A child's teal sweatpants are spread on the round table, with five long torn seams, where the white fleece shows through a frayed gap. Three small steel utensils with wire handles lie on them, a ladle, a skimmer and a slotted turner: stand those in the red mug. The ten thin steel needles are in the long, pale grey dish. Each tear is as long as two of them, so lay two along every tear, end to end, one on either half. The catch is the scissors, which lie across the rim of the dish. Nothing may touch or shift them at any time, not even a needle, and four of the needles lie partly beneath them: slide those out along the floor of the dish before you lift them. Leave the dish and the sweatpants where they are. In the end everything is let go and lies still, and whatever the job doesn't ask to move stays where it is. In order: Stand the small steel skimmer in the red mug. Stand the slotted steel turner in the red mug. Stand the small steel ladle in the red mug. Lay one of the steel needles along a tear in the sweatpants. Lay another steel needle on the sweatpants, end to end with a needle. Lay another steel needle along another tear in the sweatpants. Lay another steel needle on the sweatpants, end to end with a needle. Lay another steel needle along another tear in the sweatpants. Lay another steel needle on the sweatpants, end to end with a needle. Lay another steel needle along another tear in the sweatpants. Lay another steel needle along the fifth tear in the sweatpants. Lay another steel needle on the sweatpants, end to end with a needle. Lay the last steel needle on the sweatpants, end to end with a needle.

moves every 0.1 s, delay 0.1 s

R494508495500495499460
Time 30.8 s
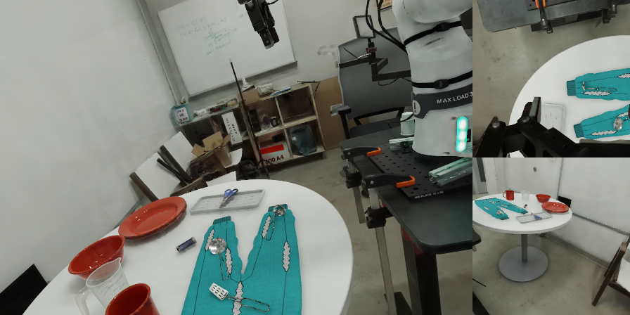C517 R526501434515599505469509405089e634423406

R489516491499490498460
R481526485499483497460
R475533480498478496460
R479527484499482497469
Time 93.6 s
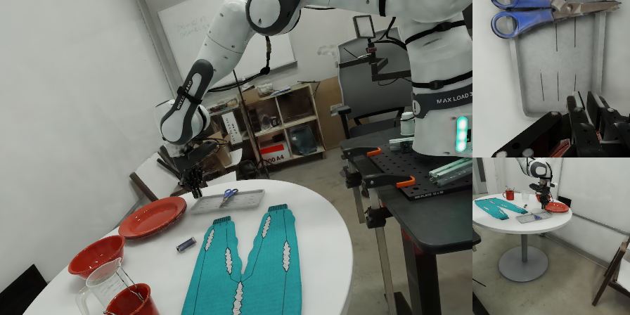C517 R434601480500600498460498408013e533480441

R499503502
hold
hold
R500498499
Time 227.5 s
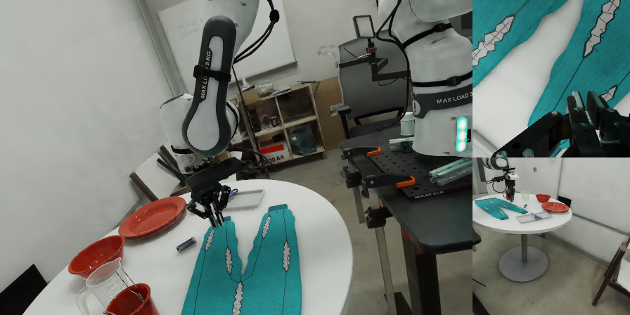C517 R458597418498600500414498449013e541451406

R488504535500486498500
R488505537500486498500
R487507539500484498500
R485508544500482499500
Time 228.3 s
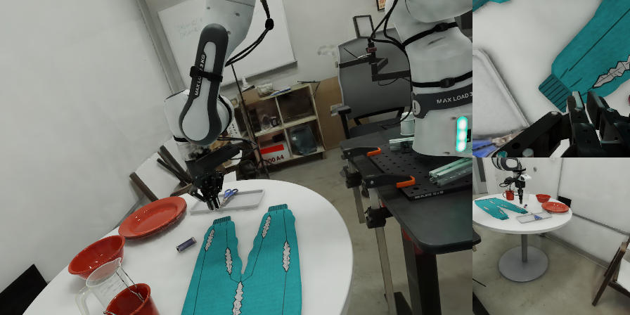C517 R454596440497600500430498428013e540453418

R486509537500486499500
R486510539500486498500
R486510542500484498500
R484509547500483499500
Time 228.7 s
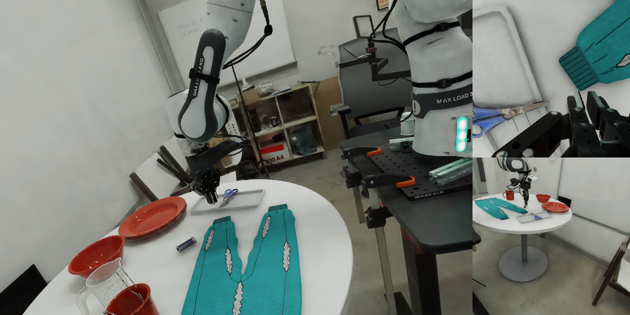C517 R452596452497600500441498420013e539455424

R486509538500486499500
R487510538500487499500
R488510534500487498500
R487510533500487498500
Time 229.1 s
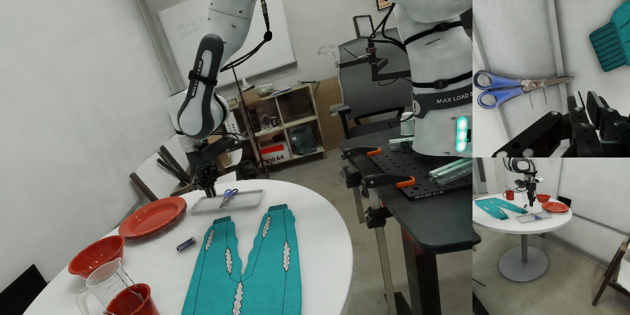C517 R450596463496600500451498413013e539458430

R488510531500488498500
R489510528500490499500
R490510522500492499500
R492513517500494499500
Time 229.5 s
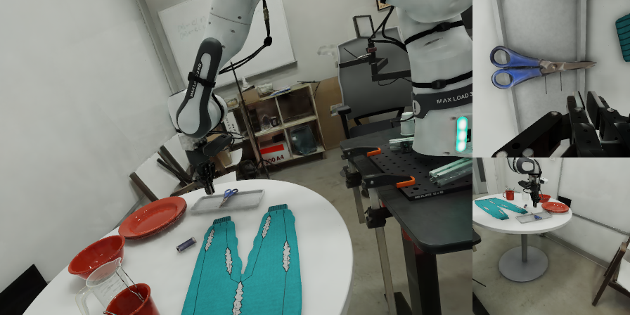C517 R448596470496600500459499409013e539461434

R493515513500495498500
R494516512500495498500
R494517512500496498500
R494517513500496498500
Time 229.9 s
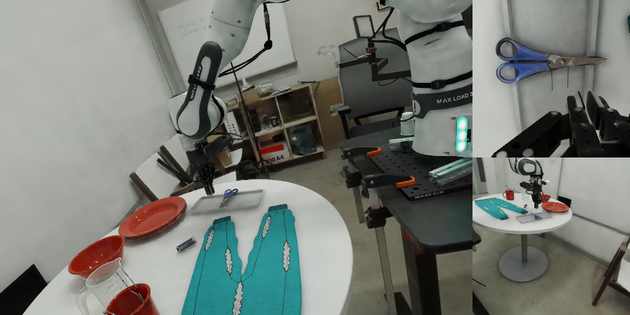C517 R448598472496600500462499407013e538463436

R494516513500496498500
R495514511500497499500
R495511509500497499500
R495509508
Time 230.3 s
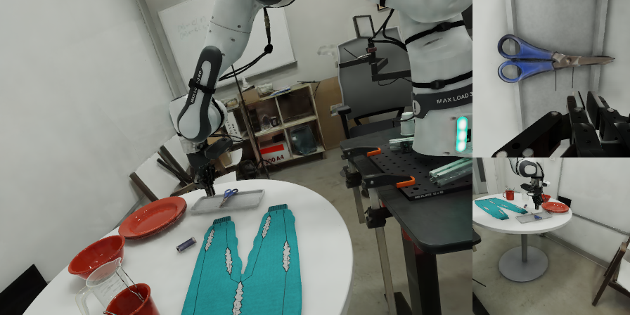C517 R447600474496600500463499407013e537465437

R495508507
R495508507
R496508508
R497508507
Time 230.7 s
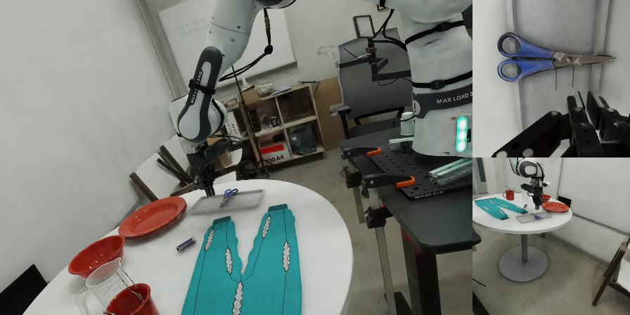C517 R447600474496600500464499407013e537466437

R497506505
R498503502
hold
R499498498
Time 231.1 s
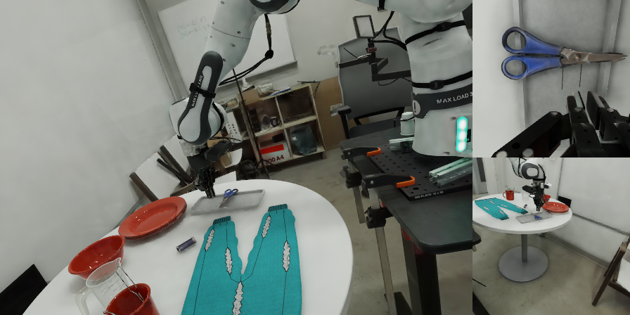C517 R446603476497600500466499406013e536468439

R500498498
R501498499
R502499500
R502499500
R502499500
R502499500
R502499500
R502499500
R502499500
R502499500
R502499500
R502499500
R502499500
R502499500
R502506500
R502512500500501500500
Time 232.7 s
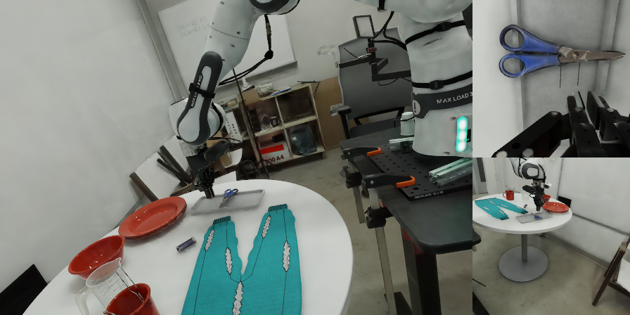C517 R446602476497600500466499406013e536468439

R502515500
R500518501501502500500
R497519502
R495518502
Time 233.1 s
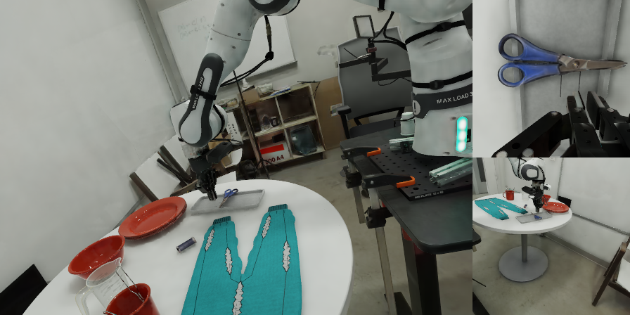C517 R448605475499600499466499406013e536469439

R493516503501503502500
R491515503501502503500
R489514504502502503500
R489513504502502503500
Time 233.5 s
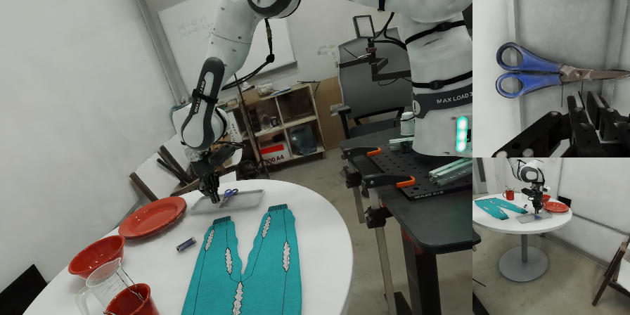C517 R449608475500600499466499406013e536471439

R488512504501502503500
R488510504501502503500
R487509504501502503500
R487509504501502503500
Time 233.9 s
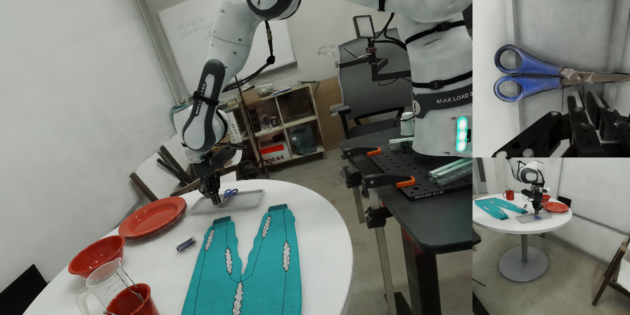C517 R449609475500600499466499406013e535471439

R488509504501502503500
R488509504501502503500
R488508504501502503500
R488508504501502503500
R488508504501502503500
R490507503501502502500
R493506502
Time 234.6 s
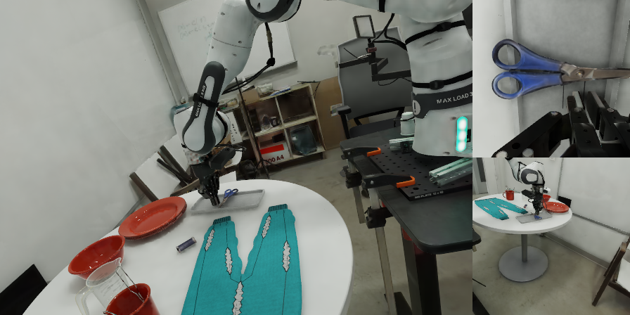C517 R448610475499600500465499406013e535473440

R495503501
R497501500
hold
hold
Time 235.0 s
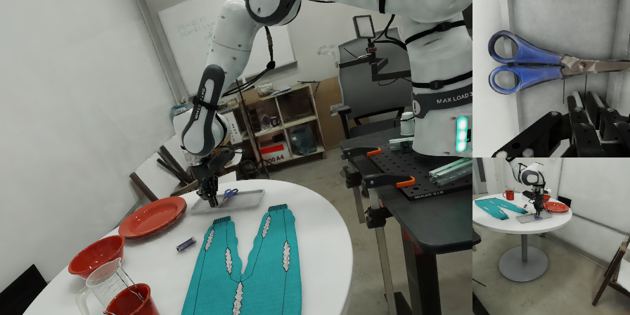C517 R446611476497600500464499407013e534475440

R501501499
R502501499
R502501499
R502501499
R502501499
R502501499500500500488
R502501499500500500488
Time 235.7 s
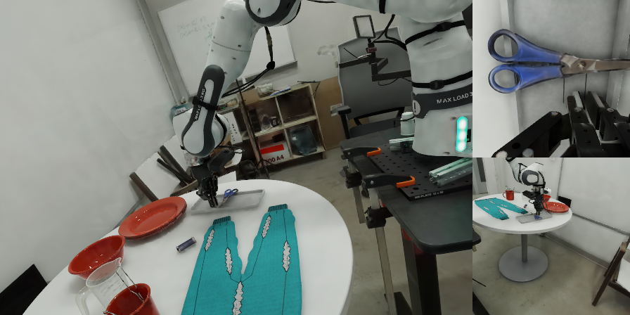C517 R446611476497600501464500407012e534475440

R502501499500500500489
R502501500
R502501500
R502501500
R502501500
R502500500
R502501500
R502501500
R502500500
R502500500
R502501500
R502500500
R502500500
R502501500
R502500500
R502500500
R501500501
R499499501
R496498502
R494497503
R491497504
R488497506
R486496506
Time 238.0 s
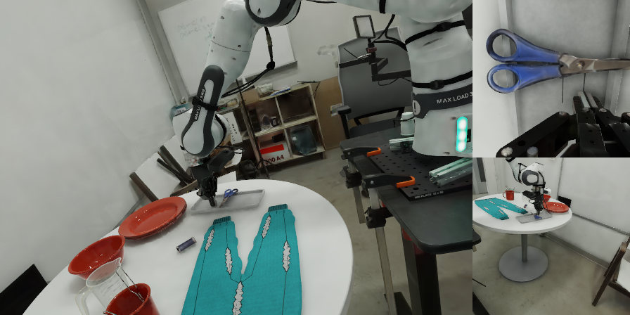C517 R446611476497600501464500407001e534475439

R484498505
R484500505
R484501504
R484503504
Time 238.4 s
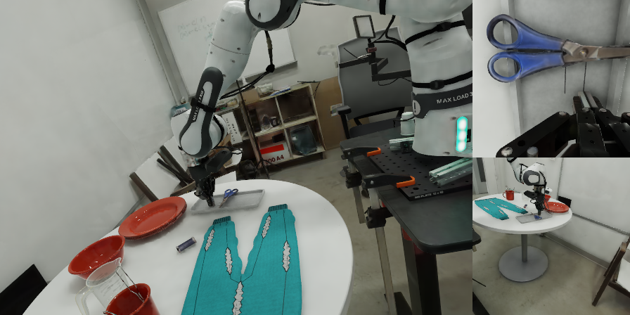C517 R443611477497600501464500407001e533477440

R484504504
R487504504
R490506503
R492508502
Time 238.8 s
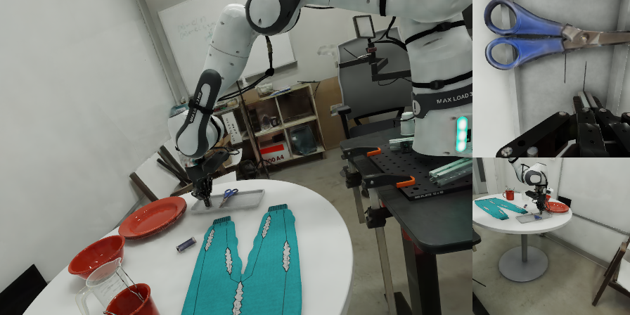C517 R440611478497600501464500407001e533479440

R494507501
R500500500500500500499
hold
hold
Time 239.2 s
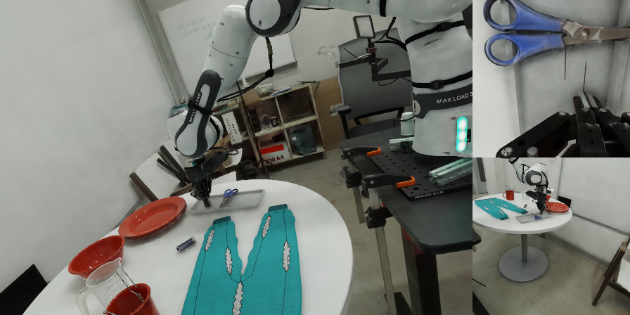C517 R440611479497600501464500407001e533480440

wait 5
R497489501
R495477502
R492461496500503500499
R489446489500505500499
R494450473500511499499
R502461459499516498499
R509475456499516498499
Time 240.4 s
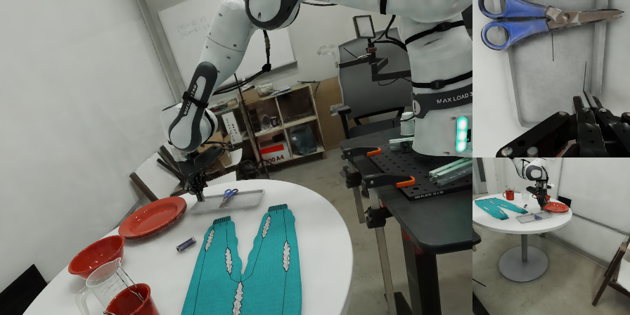C517 R436603476495600502458500409001e533476437

R515484453499518497499
R517486455499519498499
R515486460499518499499
R516484459499519500499
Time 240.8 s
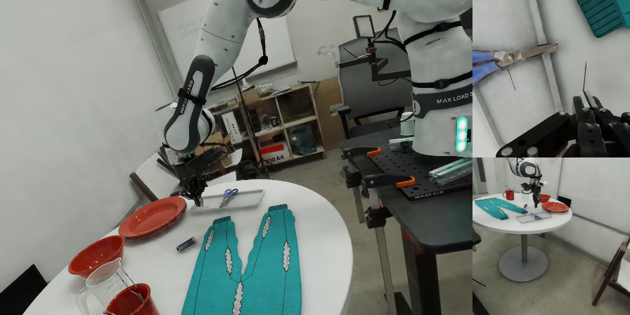C517 R438602462498600502442500419001e532470429

R517484458499520500499
R517483461500518500499
R519483459500518500499
R521484457499519500499
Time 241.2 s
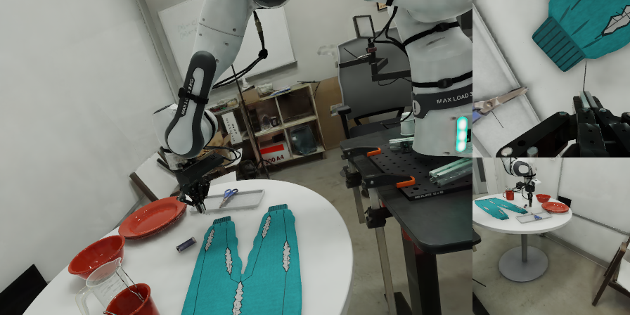C517 R441602450498600503427501431001e533466422

R521484460499518500499
R522484458499518500499
R523484457499519500499
R522484460499518500499
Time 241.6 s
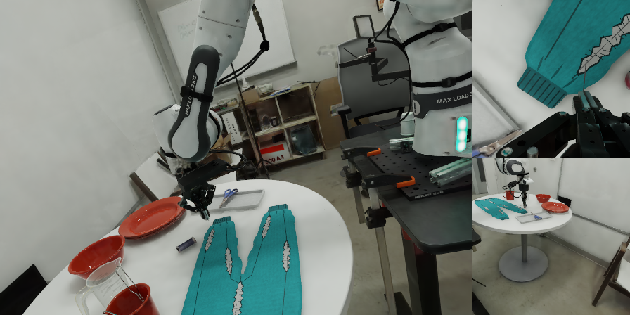C517 R446602438499600503416501446001e534462414

R523485458499518501499
R524485457499519501499
R522485460499518500499
R523485458499518500499
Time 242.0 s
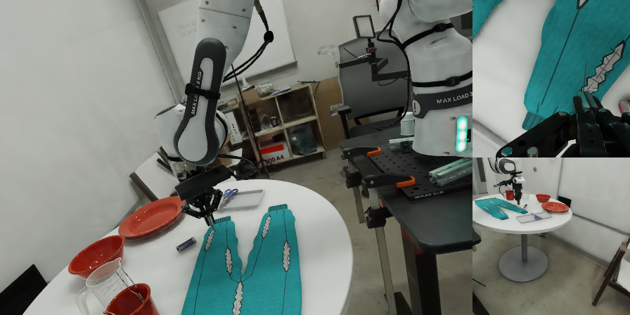C517 R451602427499600504407500463001e536458407

R522485456499519500499
R521486459498518500499
R519493464498514500499
R515499472498510500499
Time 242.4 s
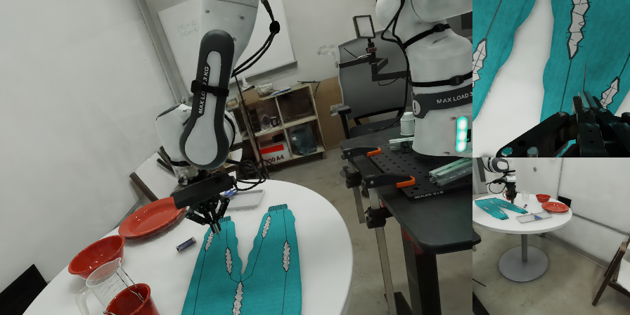C517 R457602415500600504402500481001e539456400

R512502479499508500499
R509503484499506500499
R505504488499503501499
R501505491
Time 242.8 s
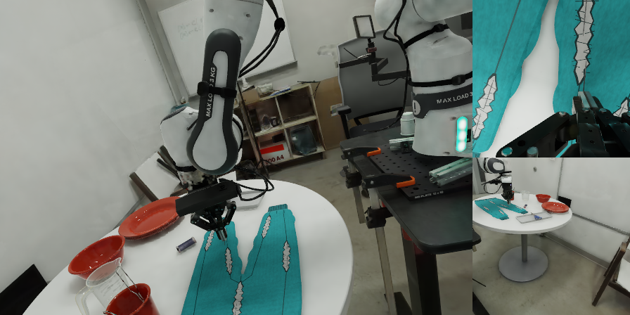C517 R461604410500600504401500490001e540456397

R500506493
R499506493
R498505492
R497504491
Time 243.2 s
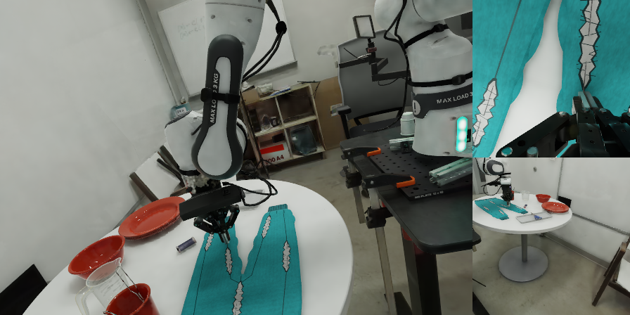C517 R462607410499600504400500491001e539457396

R496504490
R496502489
R495500489
R494499488
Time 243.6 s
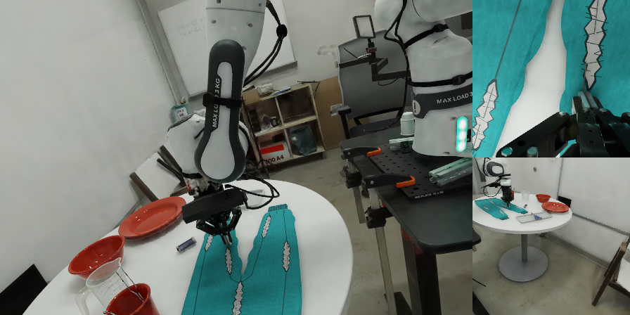C517 R462609411500600505400500491001e538458396

R494498488
R494497488
R494497490
R496498494
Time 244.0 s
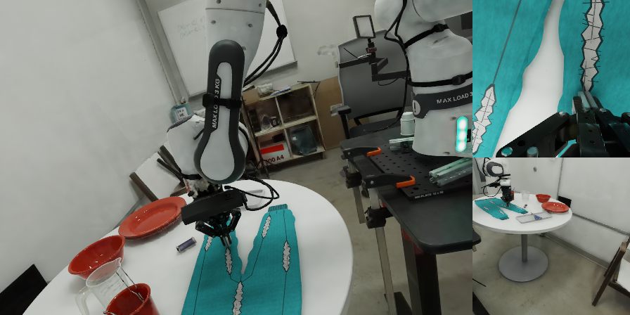C517 R461609409499600504400499491001e538458396

R498499498
hold
R502500502
R502500501
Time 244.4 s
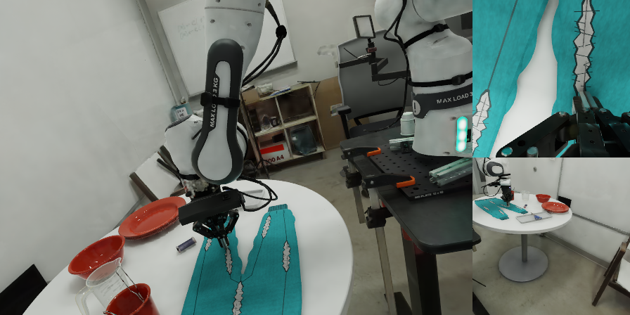C517 R460609408498600503400499491001e538458396

R502500500
R502499499
hold
hold
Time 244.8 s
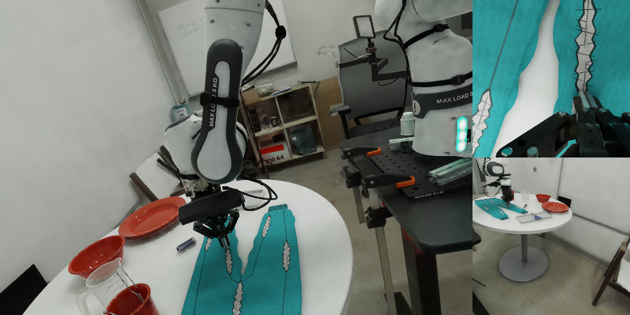C517 R461609408499600503400499491001e538458396

hold
hold
R500499500500500500514
R500499500500500500512
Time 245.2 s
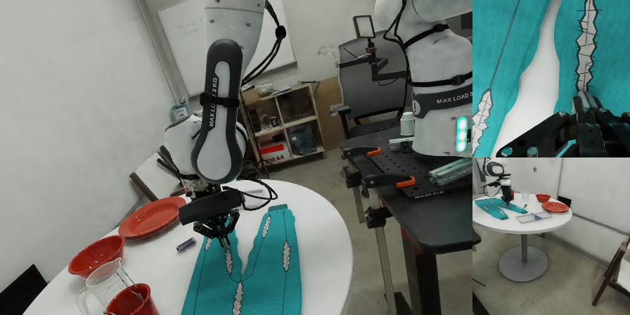C517 R461609408499600503400500490002e538458396

R500487501500496500510
R500475501500491500500
R497466518500484500500
R496460535500478499500
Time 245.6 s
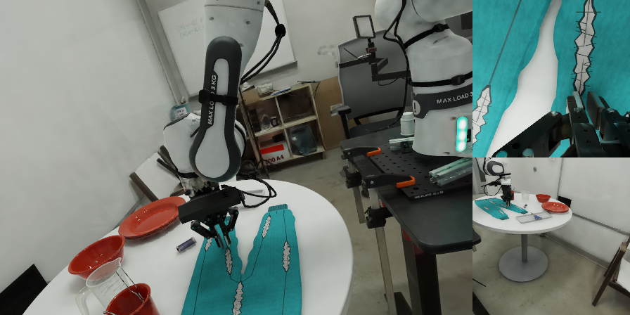C517 R460607407499600502401499485013e538457397

R497469550501477499500
R498480556501478499500
R499490551501480499500
R498497546501480500500
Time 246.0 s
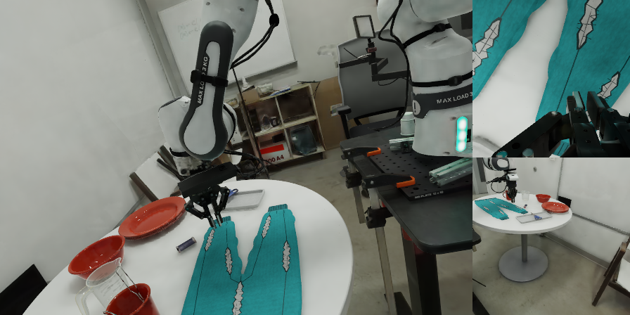C517 R457598421499600501407499464013e540453405

R495500543501479500500
R493500541501480500500
R491501543501480500500
R489502545501480500500
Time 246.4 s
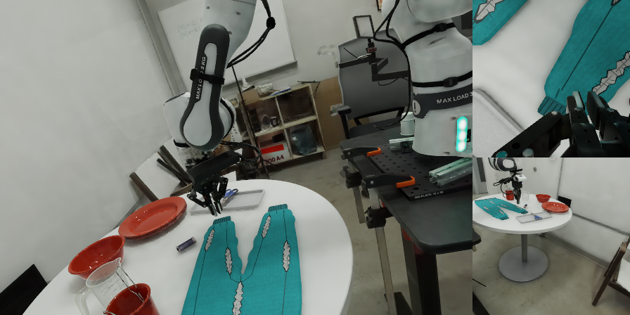C517 R456597435498600501415499447013e540453413

R489504544501481500500
R488506545502480499500
R488507546502480499500
R487508544502480499500
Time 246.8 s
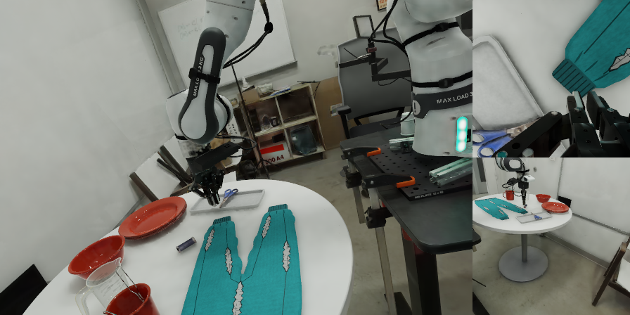C517 R454596448498600500427498432013e540454422

R487508545502480500500
R487508546501480500500
R487508545501481500500
R487508544501482500500
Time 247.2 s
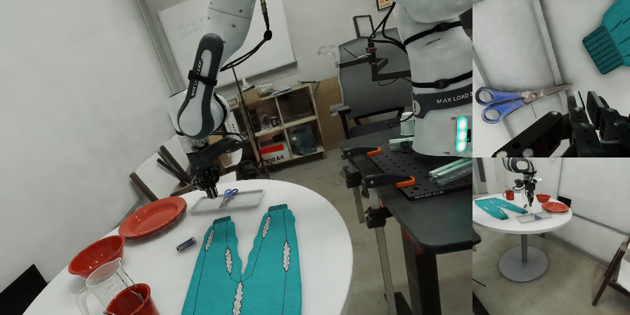C517 R451596462498600500442498419013e539458429

R488508539502483500500
R489508533502485499500
R490508527502487499500
R490508521502490499500
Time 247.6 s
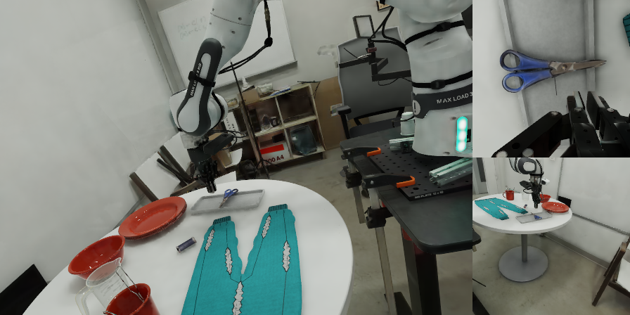C517 R450596474497600499455498411013e539461436

R491508515502492500500
R493511512502494500500
R495513509502496499500
R496515508502497499500
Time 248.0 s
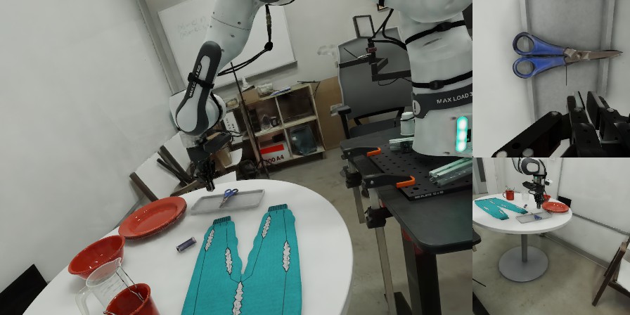C517 R448597478497600499461498408013e538464439

R496515508502497499500
R496515509502497500500
R496515509502497500500
R496512508502498500500
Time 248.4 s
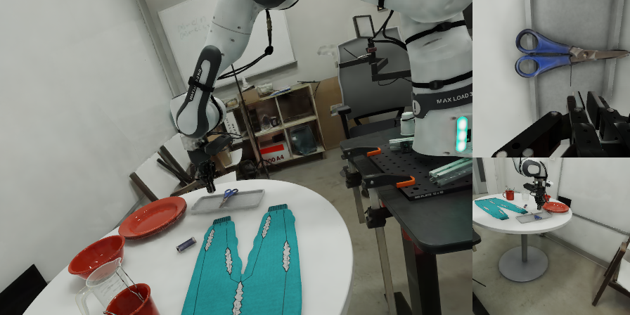C517 R448599479498600498463498407013e538466440

R496510506502498500500
R496508504503498500500
R496506503503498500500
R497506503
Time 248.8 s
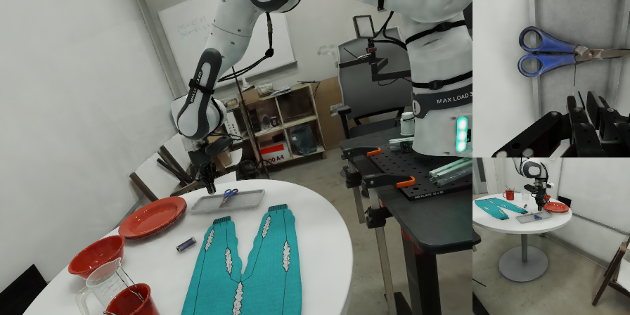C517 R447600480497600498464497407013e537468441

R497506503
R497506503
R498505502
R498503502
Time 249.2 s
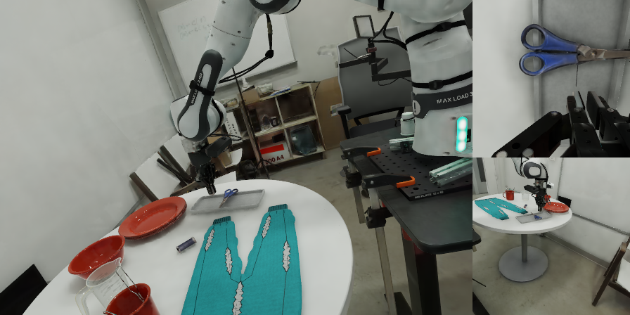C517 R447601481498600500466499406013e537468441

R498501501
hold
hold
hold
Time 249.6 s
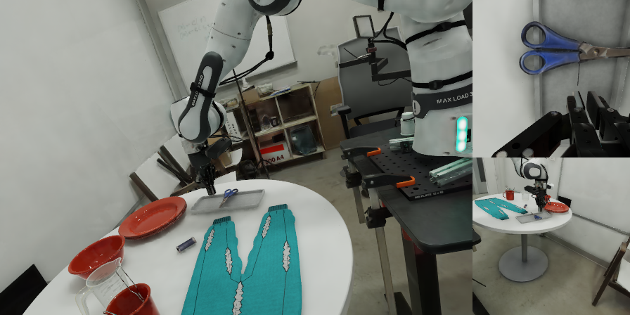C517 R447602481498600501466500406013e537469441

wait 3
R501507500500501499500
R501513500
R501518500
R500519500
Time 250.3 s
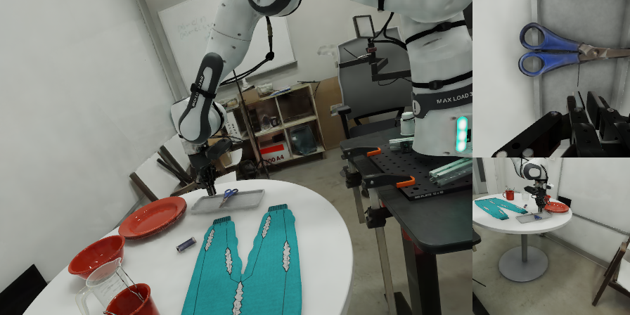C517 R447603481498600500464500407013e537470441

R498517501500501500500
R498515501
R497511501
R497510501
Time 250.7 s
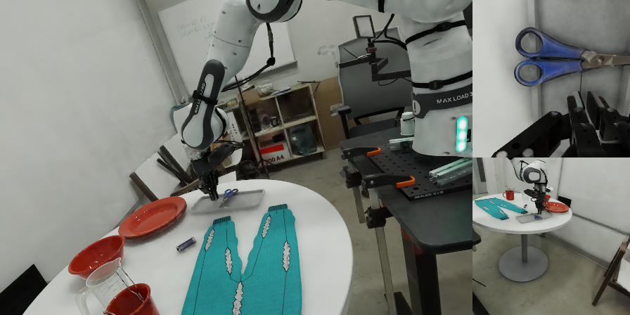C517 R448608481498600500464500407013e535473442

R497509501
R497507501
R498506501
R498504501
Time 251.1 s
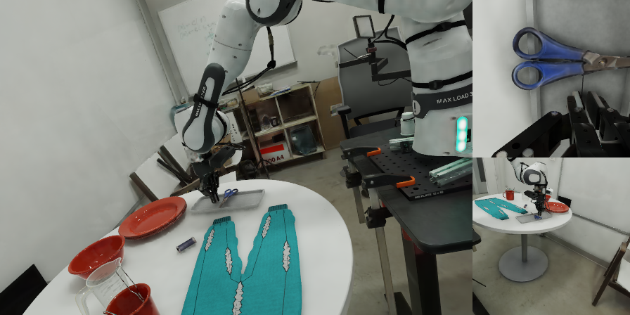C517 R447610481498600500464500407013e535475442

R498504501
R498503501
R498503501
R498503501
R498502501
R498502501
R498502501
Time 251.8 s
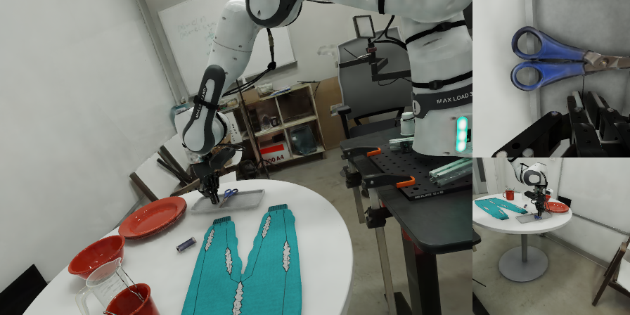C517 R447611481498600501464500407013e535476442

R499502501
hold
hold
hold
